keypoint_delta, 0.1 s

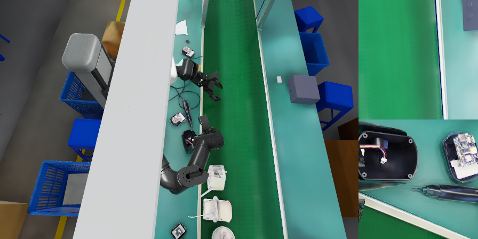R 132 1214 395, -18 93 33, 93 6 36, 38. L 314 1230 718, 79 58 -19, -23 -1 -97, 92. Camera 1368, 0 92 39, 100 0 0

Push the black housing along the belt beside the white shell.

R499507501491500498506501504
